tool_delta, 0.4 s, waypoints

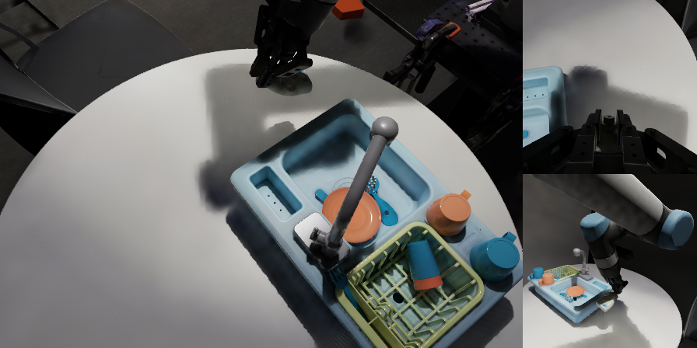R 3 571 475, -44 87 -23, -44 1 90, 17. Camera 753, 0 89 46, 100 0 0

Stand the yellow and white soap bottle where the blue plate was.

R511605525500577499483
